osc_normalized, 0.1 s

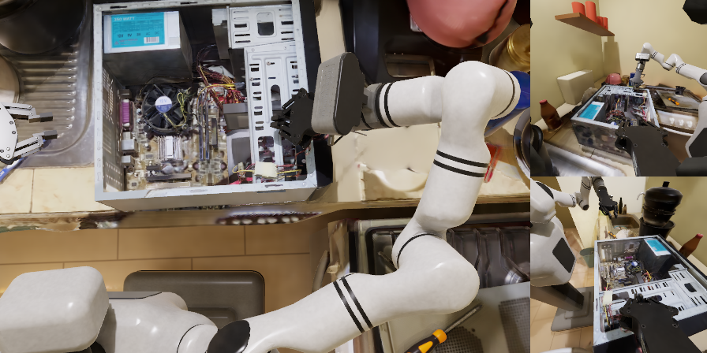R 345 -281 204, 13 66 -74, 99 -16 3, 6. L 329 59 274, 25 -86 -44, -96 -28 0, 23. Camera 128 -248 928, 17 -1 -98, -3 -100 1

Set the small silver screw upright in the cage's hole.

[0.023, -0.015, 0.018, -0.193, -0.011, 0.063, 1.00, 0.000, 0.000, 0.000, 0.000, 0.000, 0.000, 0.24]
